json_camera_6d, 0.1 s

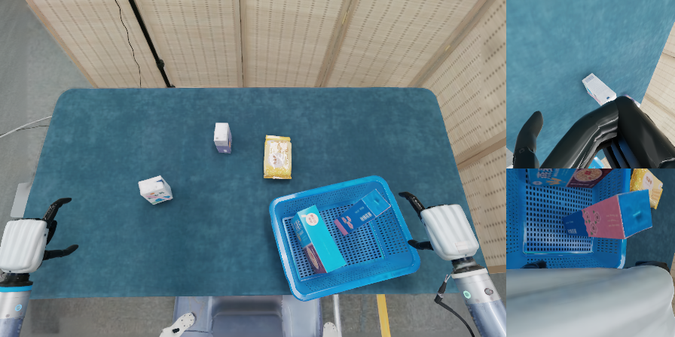R 367 118 644, -35 0 94, -23 -97 -9, 106, tips -12 68 138, -18 161 138, -24 80 87, -36 83 68, -53 81 63. L -433 131 645, 39 -19 90, 1 -98 -21, 105, tips 6 63 139, 16 158 140, 23 76 89, 35 81 71, 51 82 61. Camera 840, 1 -38 -93
{"right": {"position": [0.367, 0.118, 0.644], "rotation": [-0.907, 0.249, -0.340, -0.234, -0.969, -0.086], "gripper": 0.106, "thumb": [-0.012, 0.068, 0.138], "index": [-0.018, 0.161, 0.138], "middle": [-0.024, 0.080, 0.087], "ring": [-0.036, 0.083, 0.068], "little": [-0.053, 0.081, 0.063]}, "left": {"position": [-0.433, 0.131, 0.645], "rotation": [-0.920, -0.090, 0.381, 0.009, -0.978, -0.210], "gripper": 0.105, "thumb": [0.006, 0.063, 0.139], "index": [0.016, 0.158, 0.140], "middle": [0.023, 0.076, 0.089], "ring": [0.035, 0.081, 0.071], "little": [0.051, 0.082, 0.061]}}

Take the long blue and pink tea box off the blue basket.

{"right": {"position": [0.342, 0.090, 0.627], "rotation": [-0.886, 0.361, -0.290, -0.374, -0.928, -0.013], "gripper": 0.099, "thumb": [-0.012, 0.070, 0.137], "index": [-0.019, 0.159, 0.138], "middle": [-0.024, 0.080, 0.087], "ring": [-0.036, 0.083, 0.068], "little": [-0.053, 0.081, 0.063]}, "left": {"position": [-0.433, 0.131, 0.645], "rotation": [-0.920, -0.090, 0.381, 0.009, -0.978, -0.210], "gripper": 0.105, "thumb": [0.006, 0.063, 0.139], "index": [0.016, 0.158, 0.140], "middle": [0.023, 0.076, 0.089], "ring": [0.035, 0.081, 0.071], "little": [0.051, 0.082, 0.061]}}
